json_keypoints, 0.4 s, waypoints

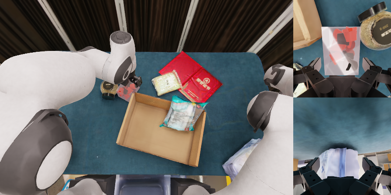R 321 -588 58, -77 34 -55, -41 -91 1, 85. L 540 97 101, -1 1 -100, 45 89 0, 85. Camera 161 -11 872, 36 1 -93, 6 -100 1
{"right": {"points": [412.8, -628.6, 123.2, 342.4, -540.0, 57.2, 299.5, -635.6, 57.9]}, "left": {"points": [541.1, 95.9, 221.0, 563.3, 144.0, 101.2, 515.8, 50.5, 100.7]}}

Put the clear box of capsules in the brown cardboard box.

{"right": {"points": [413.1, -628.8, 119.9, 341.4, -540.7, 54.7, 299.1, -636.4, 56.0]}, "left": {"points": [539.2, 96.6, 220.4, 561.2, 144.7, 100.5, 513.9, 51.0, 100.2]}}
